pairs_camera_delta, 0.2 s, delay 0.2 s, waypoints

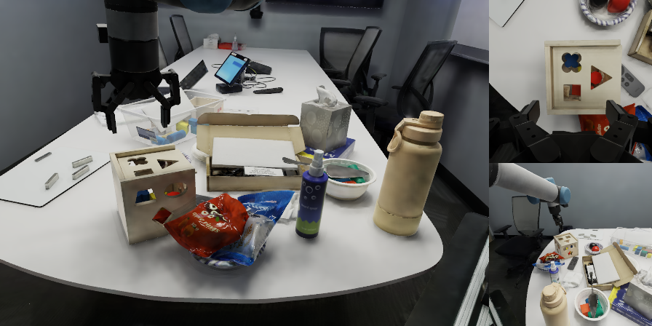R -190 -69 590, -11 84 54, 89 -16 43, 81. Camera 429, 4 -90 -43

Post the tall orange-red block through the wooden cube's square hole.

position x=+1 y=-17 z=-8 rotation rx=+0.2 ry=-0.1 rz=+0.5 grip=+3
